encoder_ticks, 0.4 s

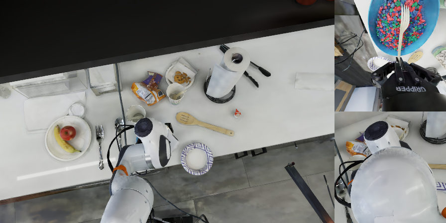R joints 12 10 -29 -132 -22 145 96, 511 -195 96, 1 -30 -95, 100 -7 3, 9. Camera 322 -159 1265, 27 -2 -96, -8 -100 0
2189,2162,1722,544,1800,3703,3140,9

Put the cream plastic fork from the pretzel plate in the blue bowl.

2202,2153,1709,517,1804,3735,3133,0
